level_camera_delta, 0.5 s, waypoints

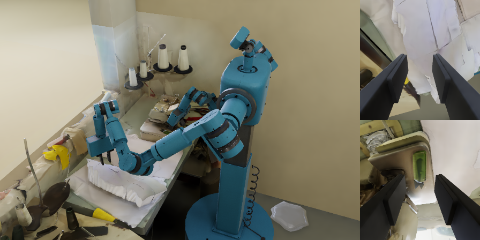R -42 1171 1650, -34 91 23, -56 0 -83, 35. L -367 1134 1302, 0 100 0, 82 -1 57, 30. Camera 1332, 0 56 83, 100 0 0

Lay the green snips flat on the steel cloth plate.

R505482498500500500500 L500500500500500500501
